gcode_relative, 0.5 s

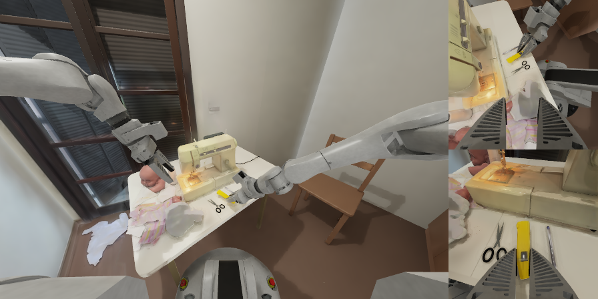R 368 -9 33, 43 48 -77, 75 -66 1, 25. L 288 242 264, 11 -39 -91, -96 -27 0, 65. Base. Camera -124 24 592, 89 -1 -46, -1 -100 0

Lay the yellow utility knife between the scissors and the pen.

T1 G91 G1 X2.0 Y1.9 Z-15.2 A0.2 B0.1 C-1.6 S40.0
T2 G91 G1 X0.0 Y0.0 Z0.0 A0.0 B0.0 C0.0 S66.5
